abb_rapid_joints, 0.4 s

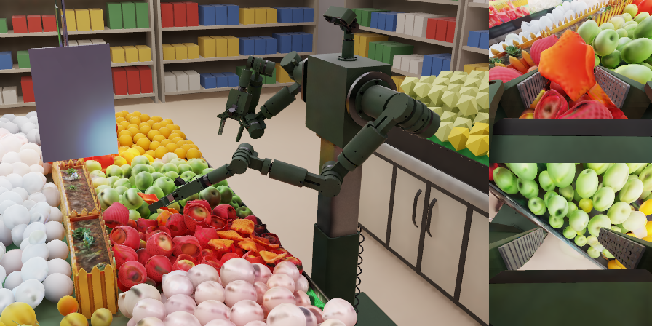R joints 136 -70 69 136 56 -145 -157, 317 -429 266, 30 3 -95, 59 -79 16, 85. L joints -121 -112 113 -68 -3 46 18, 731 47 214, 68 -52 -51, -66 -75 -12, 72. Camera 1026 1742 984, -32 -88 -34, -94 34 0
T_ROB_R: MoveAbsJ [136.2,-70.2,69.3,136.4,55.6,-145.0,-157.4], vmax, fine, tool0;
T_ROB_R: g_MoveTo 85.2;
T_ROB_L: MoveAbsJ [-120.5,-112.1,113.2,-68.3,-3.2,46.4,18.2], vmax, fine, tool0;
T_ROB_L: g_MoveTo 72.5;

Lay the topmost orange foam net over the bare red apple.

T_ROB_L: MoveAbsJ [-127.5,-117.9,108.8,-42.7,8.2,25.9,8.7], vmax, fine, tool0;
T_ROB_L: g_MoveTo 61.9;
